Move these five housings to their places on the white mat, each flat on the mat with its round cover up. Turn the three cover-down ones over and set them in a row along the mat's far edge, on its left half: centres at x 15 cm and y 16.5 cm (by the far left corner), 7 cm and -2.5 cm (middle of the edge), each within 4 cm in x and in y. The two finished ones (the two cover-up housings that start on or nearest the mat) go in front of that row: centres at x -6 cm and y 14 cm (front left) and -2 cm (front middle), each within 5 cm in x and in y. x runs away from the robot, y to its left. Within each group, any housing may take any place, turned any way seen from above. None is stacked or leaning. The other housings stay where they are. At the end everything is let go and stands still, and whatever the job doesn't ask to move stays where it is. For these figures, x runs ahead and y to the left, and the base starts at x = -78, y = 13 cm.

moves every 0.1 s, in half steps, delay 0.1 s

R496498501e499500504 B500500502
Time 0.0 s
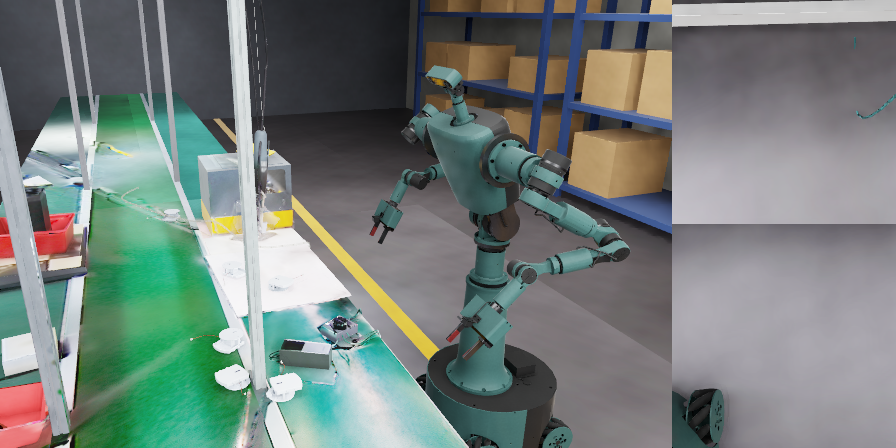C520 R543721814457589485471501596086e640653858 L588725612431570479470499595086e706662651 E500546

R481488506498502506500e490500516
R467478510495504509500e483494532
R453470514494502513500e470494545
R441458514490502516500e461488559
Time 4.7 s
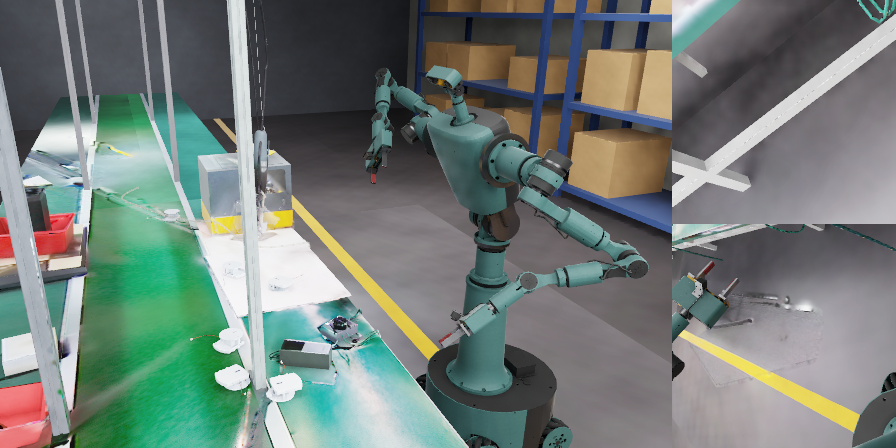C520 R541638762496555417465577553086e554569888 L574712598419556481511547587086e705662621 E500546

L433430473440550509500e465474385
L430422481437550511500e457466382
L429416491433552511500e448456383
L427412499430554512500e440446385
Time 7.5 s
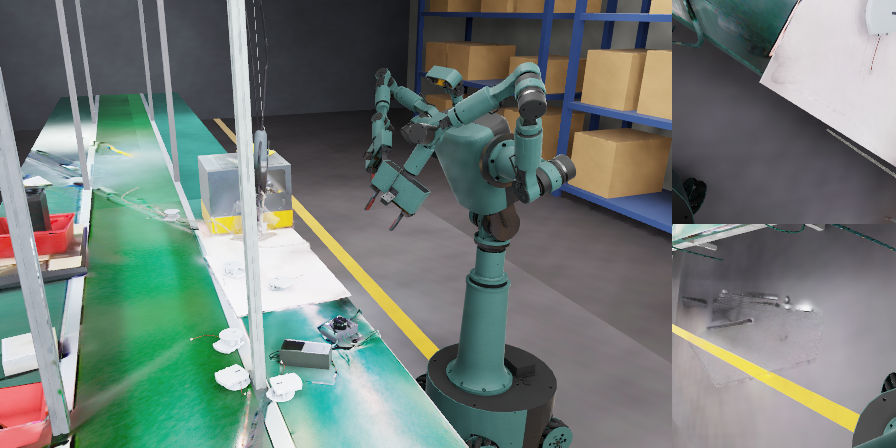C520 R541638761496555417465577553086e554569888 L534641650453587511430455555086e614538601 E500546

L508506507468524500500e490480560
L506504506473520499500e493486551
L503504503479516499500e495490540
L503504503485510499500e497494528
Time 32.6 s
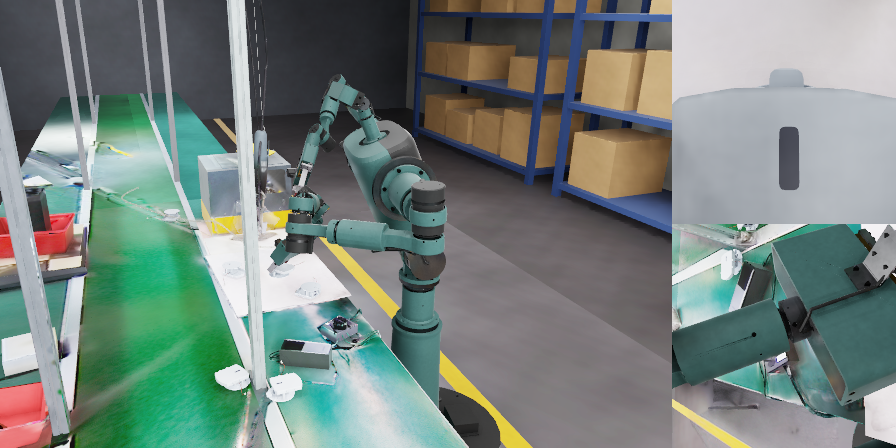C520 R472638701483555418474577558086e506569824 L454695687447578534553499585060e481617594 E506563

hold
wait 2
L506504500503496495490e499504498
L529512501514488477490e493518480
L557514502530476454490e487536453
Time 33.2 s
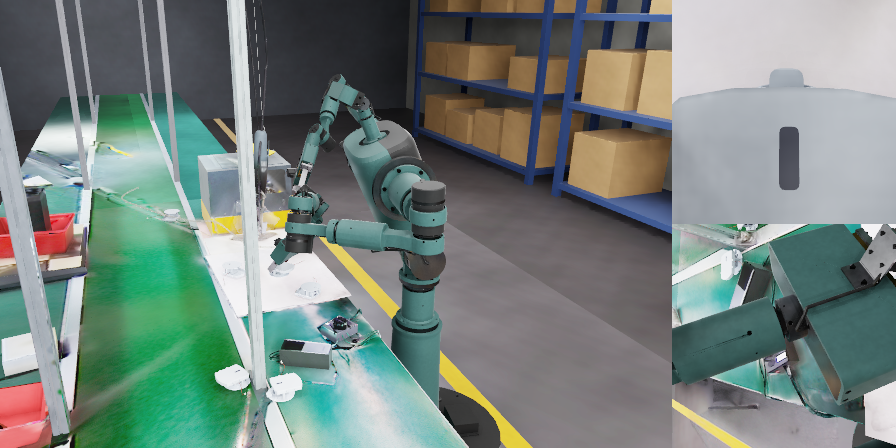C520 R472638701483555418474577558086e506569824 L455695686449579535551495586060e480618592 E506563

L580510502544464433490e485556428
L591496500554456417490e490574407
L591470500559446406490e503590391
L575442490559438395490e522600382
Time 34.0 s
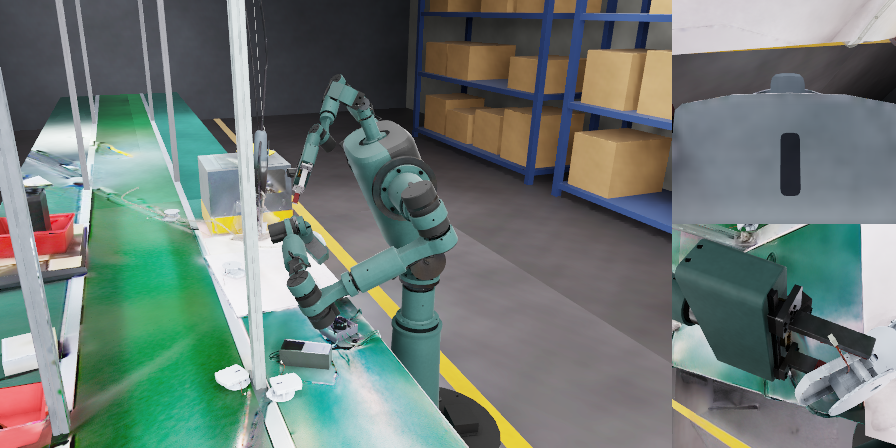C520 R472638701482555418474577558086e507569824 L482675681504553585424447537060e488651550 E506563

L460418405545444410490e597564392
L456436402540452423490e595548408
L460452412532462438490e582532428
L472468431524474454490e562518450
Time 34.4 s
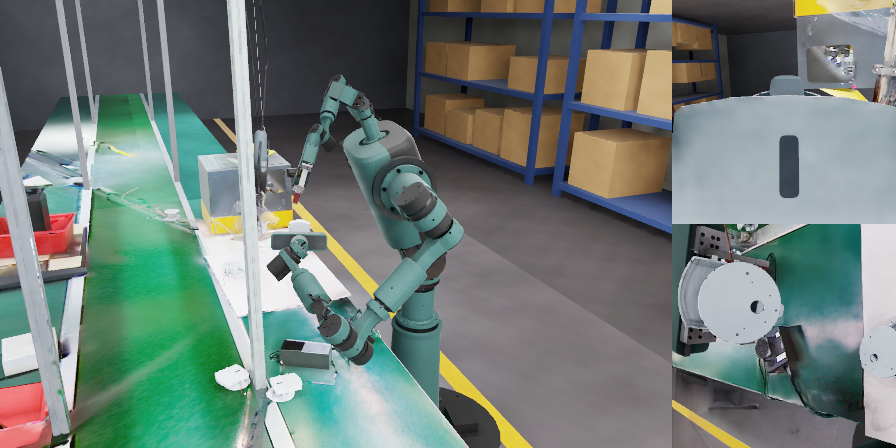C520 R472638701482555418474577558086e507569824 L474658662492522597400501491060e506664529 E506563

L484482459512486476490e538510470
L494496484504494491490e513504489
hold
hold
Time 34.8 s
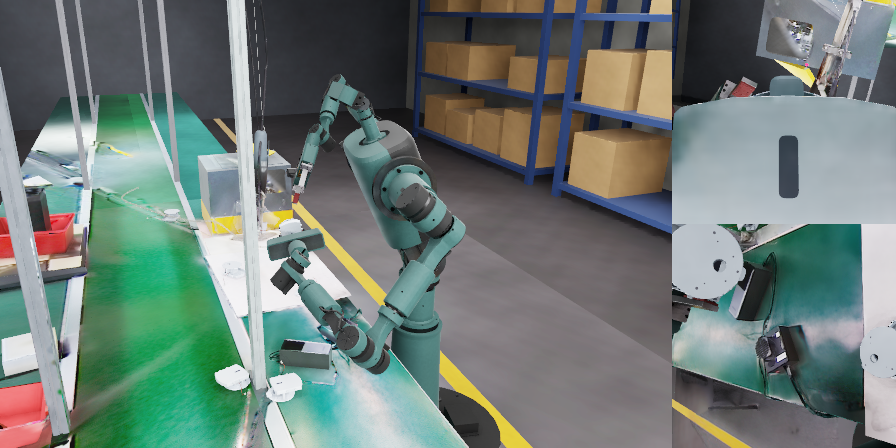C520 R472638701483555418474577558086e506569824 L471655654485516598403519482060e514666522 E506563

hold
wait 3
R500502500501500496500e497496497
R498508500501502488500e487482486
R496518499505506479500e474464473
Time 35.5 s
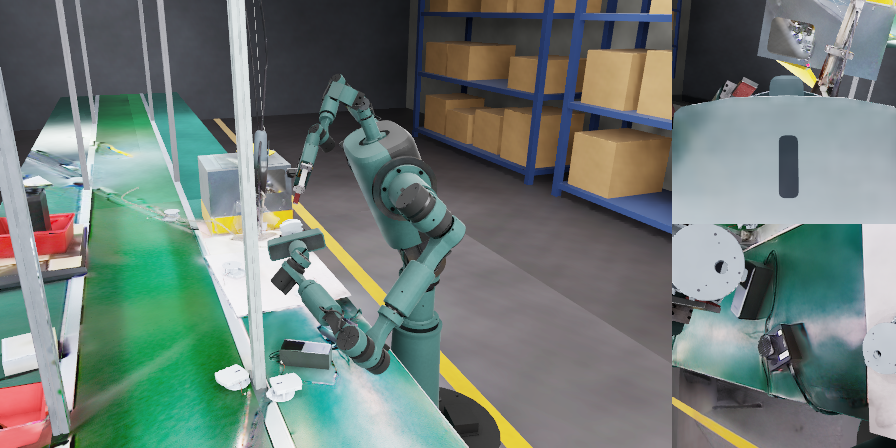C520 R472638701483556419476578558086e505567823 L471655654485515598403519482060e514666522 E506563

R497522497507512463500e462444455
R494522492509514455500e453432439
R492520484510516453500e445428422
R488516474510520453500e443428407
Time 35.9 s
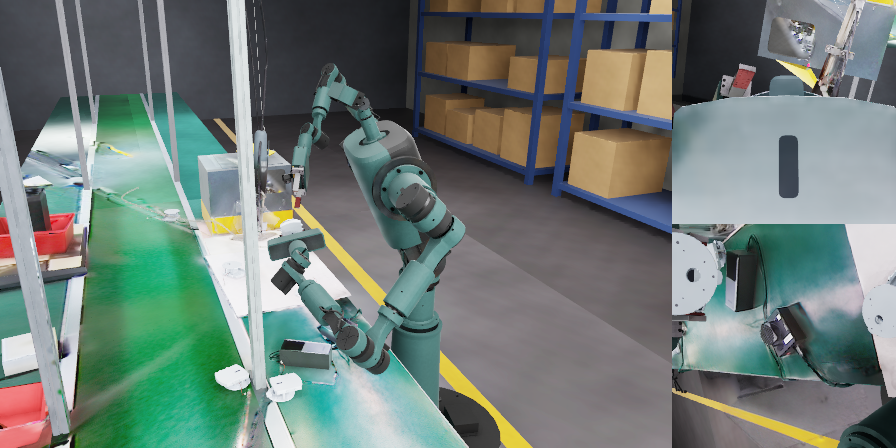C520 R471642700491562422499578562086e499558815 L471655654485515598403519482060e514666522 E506563

R484512463508524451500e444432395
R484506449506526452500e446440386
R485502436505526454500e451450381
R489500429504524458500e460460381
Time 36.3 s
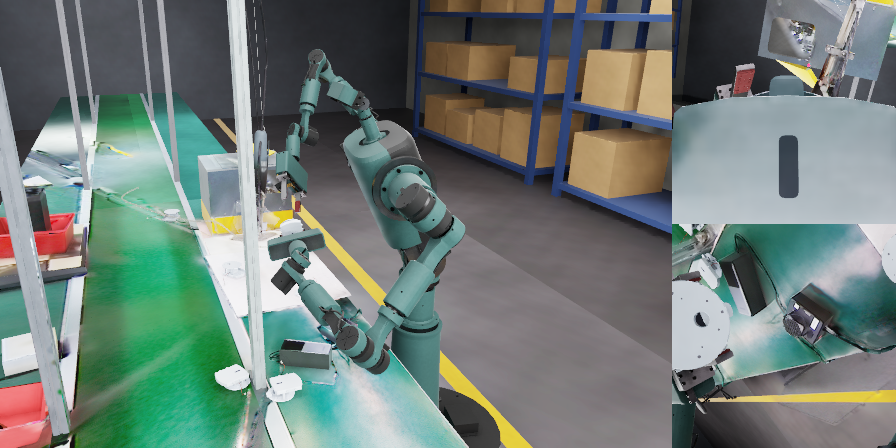C520 R467644691502568426543566562086e486542790 L471655655485515598403519482060e514666522 E506563

R492498424501522463500e469470385
R498498425500520469500e476480397
R502498435500516475500e484488414
R504498450499510479500e489494435
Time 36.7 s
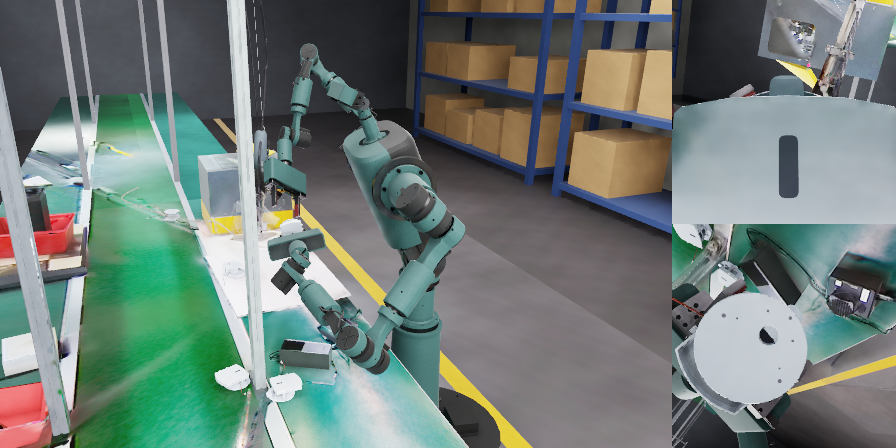C520 R464644675507567426568551552086e480536768 L471655654485515598403519482060e514666522 E506563

R503498470499506487500e493498461
R503500488e498498483
R503500497
R503498497
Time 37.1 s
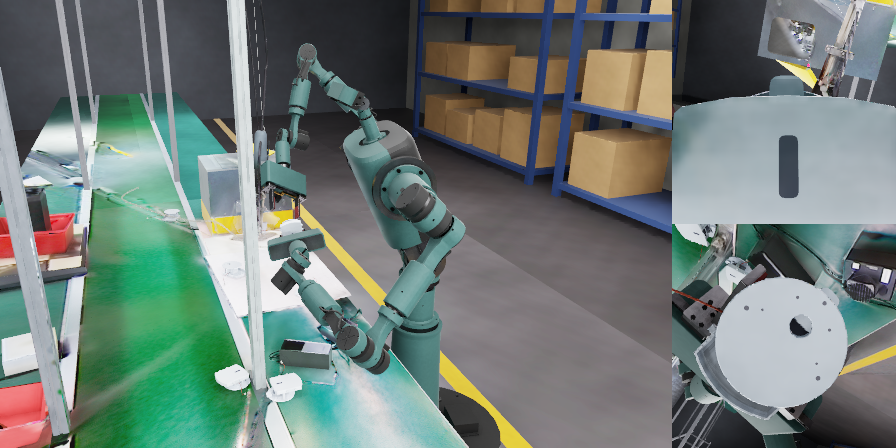C520 R464644670508566425574547549086e478536760 L471655654485515598403519482060e514666522 E506563

R503498497
hold
R502502492e496502493
R502508476498500500500e484506480
R507514456e476512465
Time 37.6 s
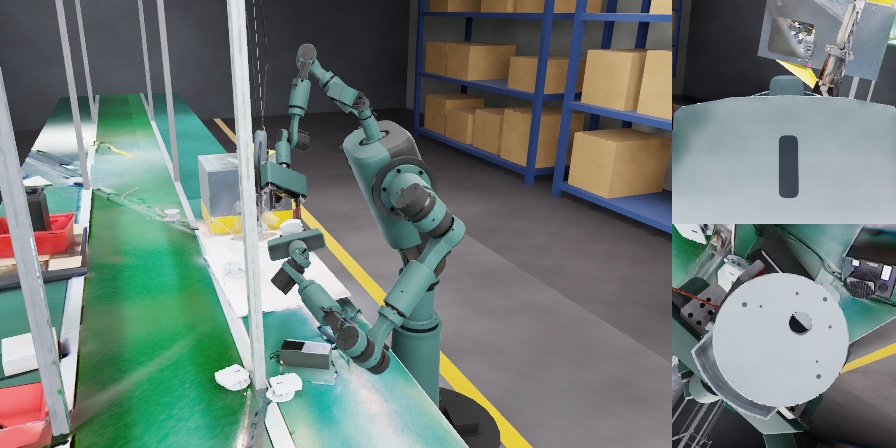C520 R465644668509565425574547549086e477536759 L471655654485515598403519482060e514666522 E506563

R515522448e470516453
R521526450e471518451
R525524459e475518459
R519516474e484512473
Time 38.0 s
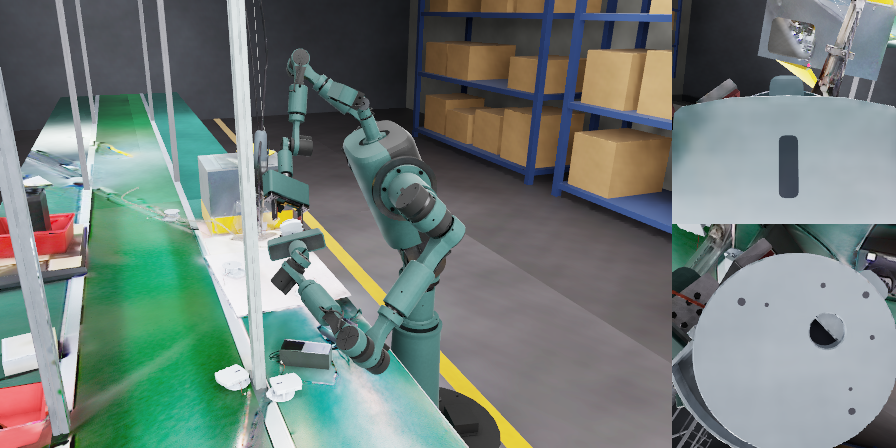C520 R468648658508565424573547549086e472539751 L471655654485515598403519482060e514666522 E506563

R509506490e494504490
hold
hold
hold
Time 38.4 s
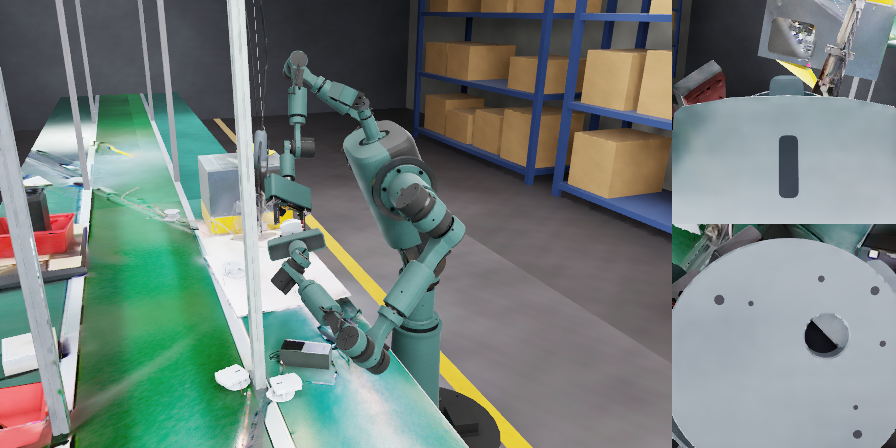C520 R469650656508565424574547548086e470541748 L471655654485515598403519482060e514666522 E506563

hold
R500500500500500498460
R500500500502500500460
R500500500500498500460
R500500500500500500460
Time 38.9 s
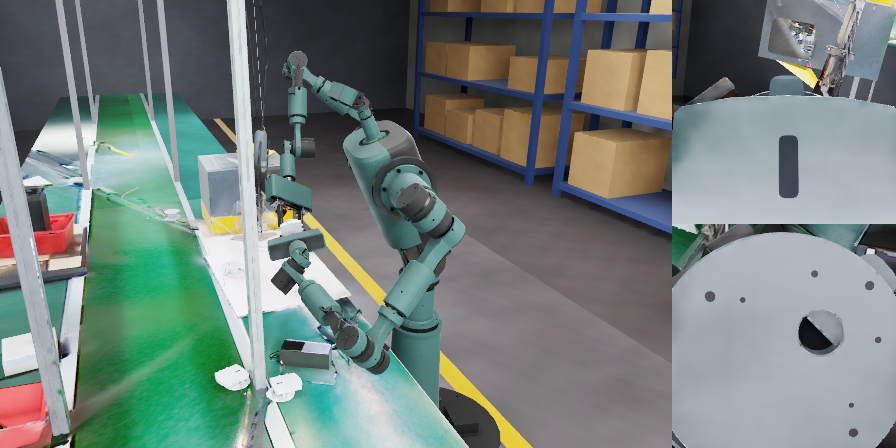C520 R469650656509565425574546549065e470541748 L471655654485516598403519482060e514666522 E506563

R498500500500500500460
R500500500500500498460
hold
hold
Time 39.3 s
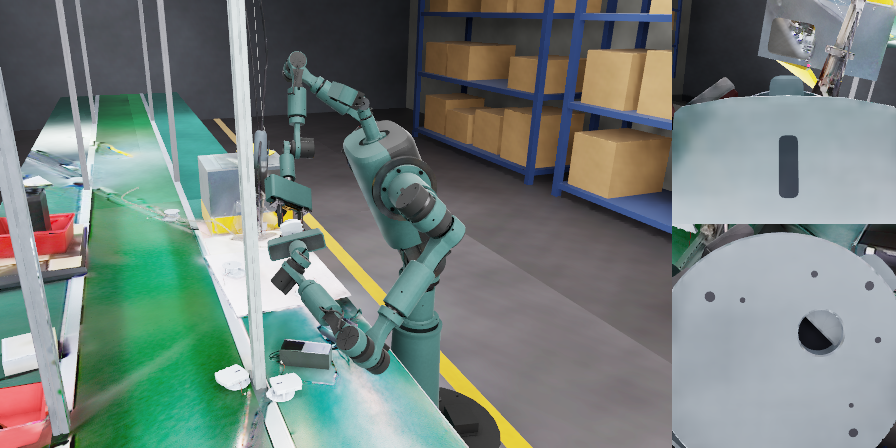C520 R469650656509565425574546549065e470541748 L471655654485516598403519482060e514666522 E506563

hold
hold
L500500500500500502527
L500500500500500502527
L500500500500500500520
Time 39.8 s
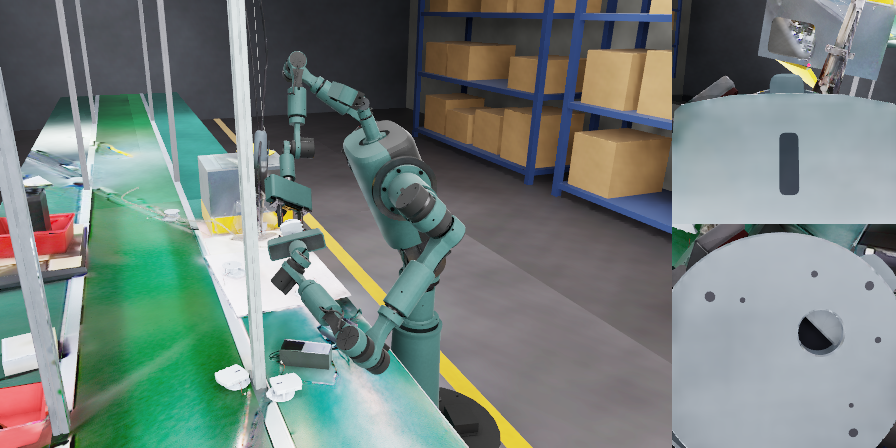C520 R469650656509565425574546549065e470541748 L471655654485515598403519482075e514666522 E506563

hold
hold
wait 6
L503508486e515504491
L510526459e548512475
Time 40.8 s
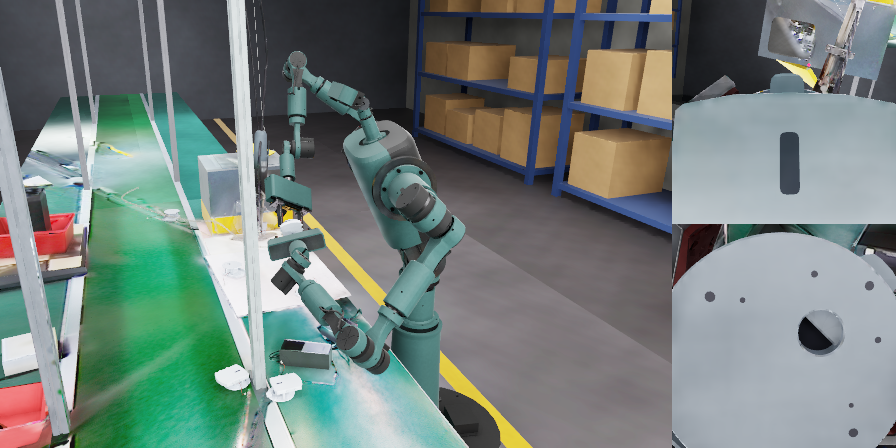C520 R469650656509565425574546549065e470541748 L471655654485515598403518482086e515667522 E506563

L519536441e571516464
L518530451e561512472
L507514479e528504488
L501502496
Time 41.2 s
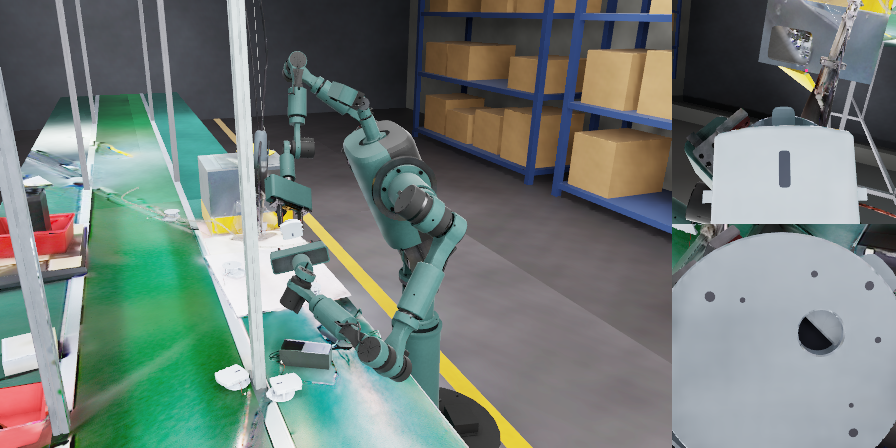C520 R469650656509565425574546549065e470541748 L473660645485515598403518482086e525669517 E506563

hold
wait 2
R492514500503492511490e504498483
R470544505516472533490e512498443
R446572511528450554490e521500406
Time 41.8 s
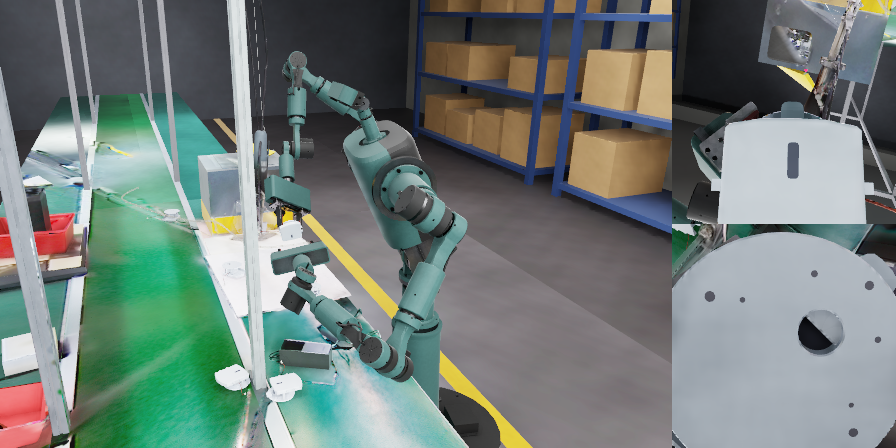C520 R468653656509568427568549555065e470541744 L474660644485515598403518482086e526669516 E506563

R432580516533438566490e528506389
R434568517533442560490e531510401
R456540510524460537490e525508432
R483514504509484513490e511504474
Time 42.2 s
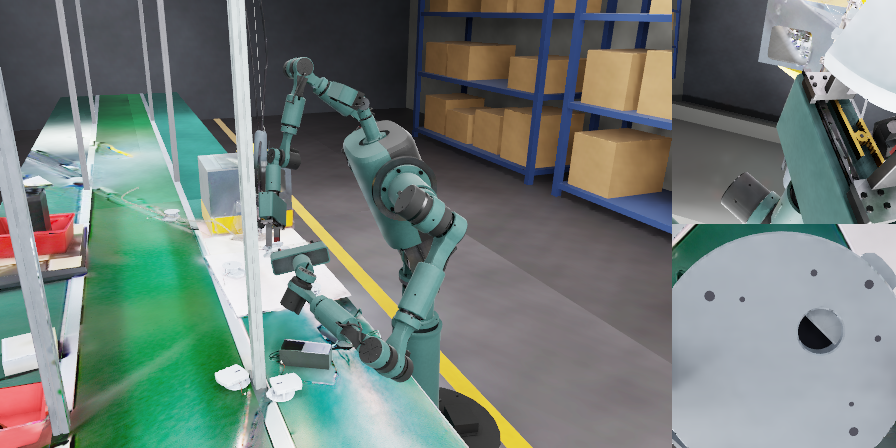C520 R455668659502585447516552584065e475542726 L474660644485515598403518482086e526669516 E506563

hold
hold
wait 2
R491516502506490508490e500508485
R469556507518462525490e494532449
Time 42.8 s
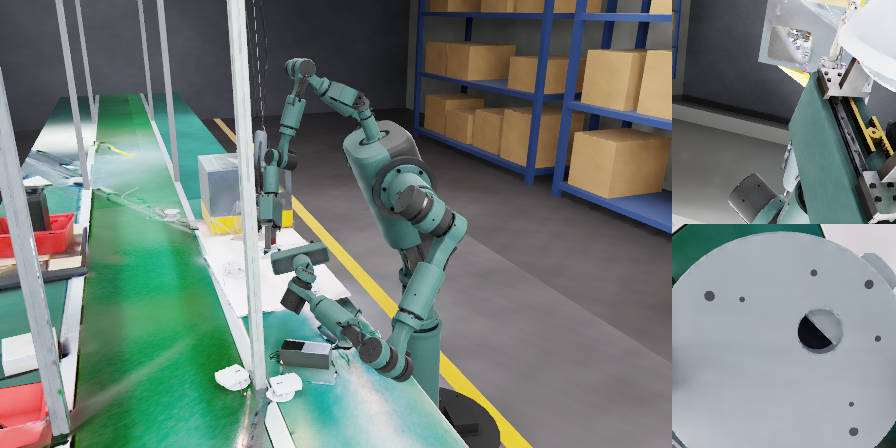C520 R453669659501587450508550586065e476544721 L474660644485515598403518482086e526669516 E506563

R446594509533432541490e495560412
R438608501541410549490e502578391
R444600484541400549490e514584394
R460576471535412542490e521574415
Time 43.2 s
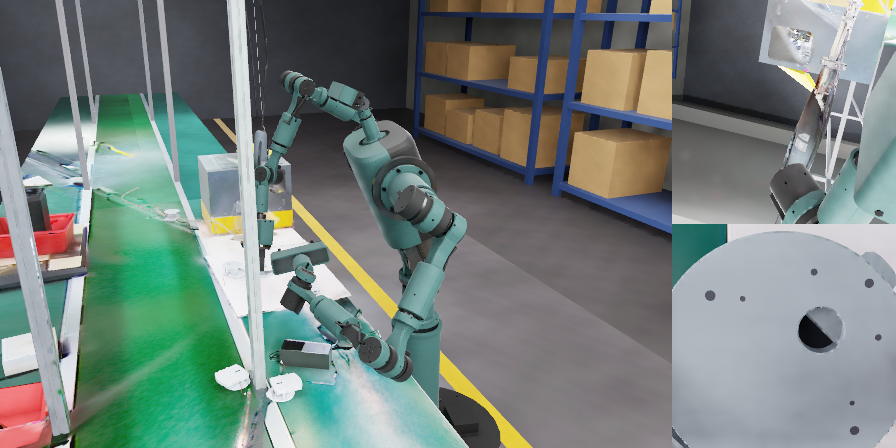C520 R443685660495595468457526586065e476554707 L474660644485515598403518482086e526669516 E506563

R480544472522444526490e519546447
R497516489508480508490e507518481
hold
hold
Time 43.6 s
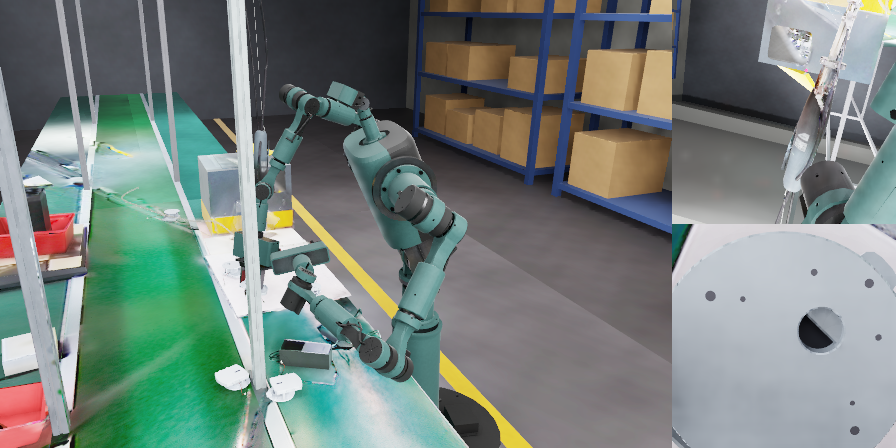C520 R438697656486597481420500560065e479565694 L474660644485515598403518482086e526669516 E506563

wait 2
R498512500
R498524500
R500528500
R502528499500498500490
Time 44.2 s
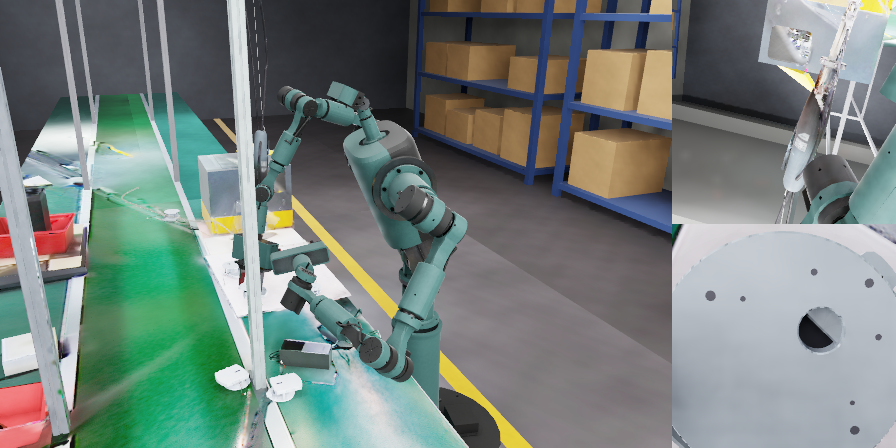C520 R437699656486597481420500560065e477567694 L474660644485515598403518482086e526669516 E506563

R500528498
R500520500
R502510500
R500508500
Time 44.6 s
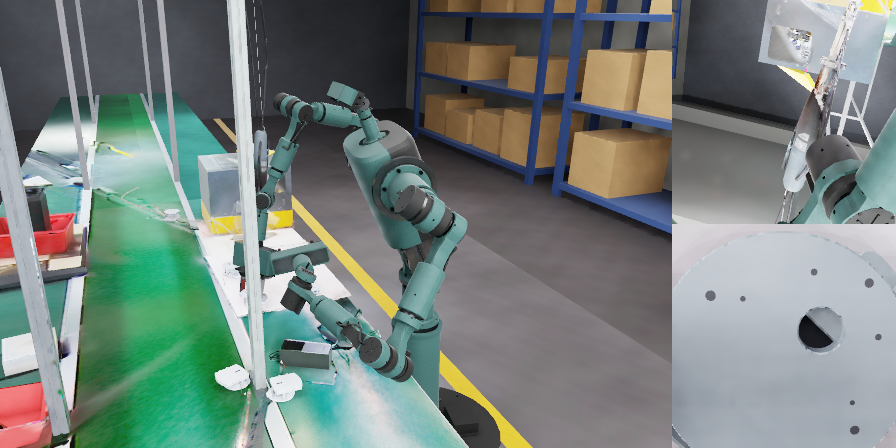C520 R438704655486597481420500560065e474570694 L474660644485515598403518482086e526669516 E506563

R500510500
R500510498
R500504500500500500521
R500502500500500500521
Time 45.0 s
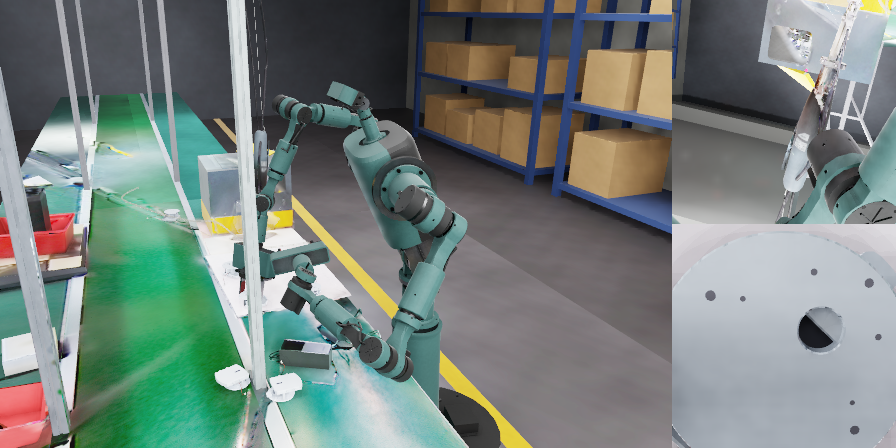C520 R437706655486597481420500560068e474571694 L474660644485515598403518482086e526669516 E506563

R500500500500500500515
hold
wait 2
R500488500
R500476500
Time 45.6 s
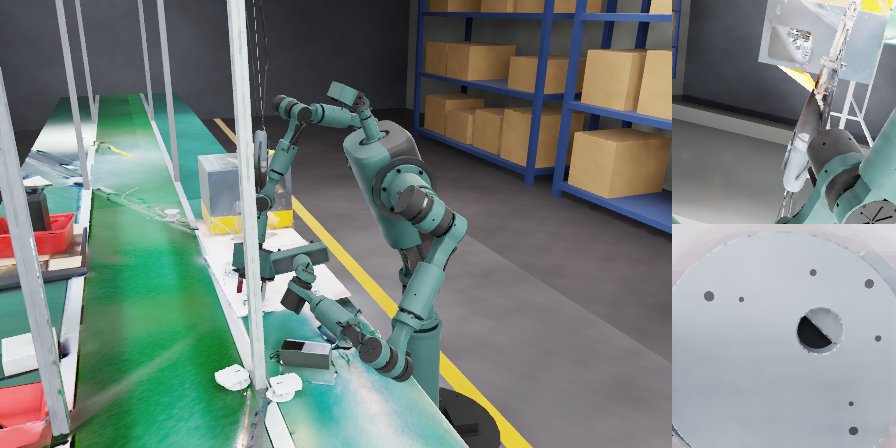C520 R437706655486597481420500560085e474571694 L474660644485515598403518482086e526669516 E506563

R500472500
R500472500
R498472500
R500472500
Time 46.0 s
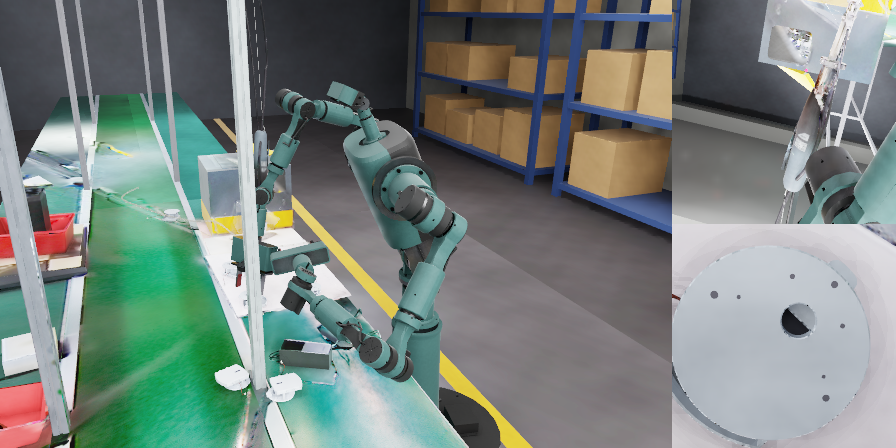C520 R436700656485597481420500560085e477567694 L474660644485515598403518482086e526669516 E506563

R500472500
R500474500
R500486500
hold
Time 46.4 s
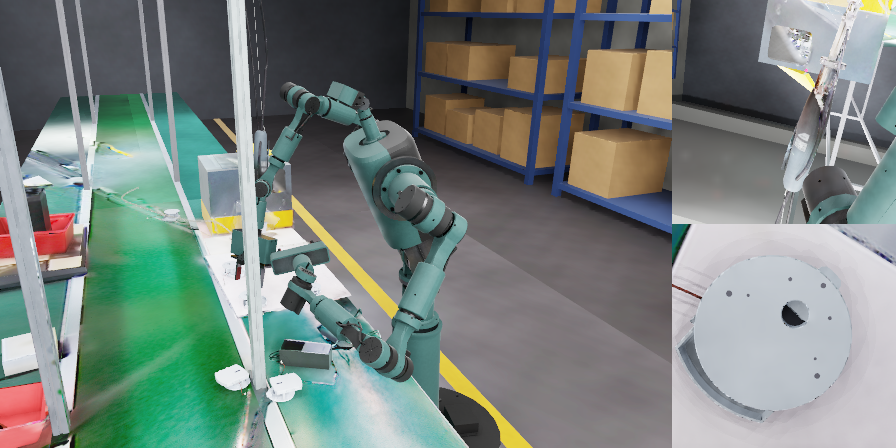C520 R436694656485597481420500560085e480563694 L474660644485515598403518482086e526669516 E506563

hold
hold
R495500505502494500500e496502501
R484504521508478500500e486506505
R470506544517462498500e477512511
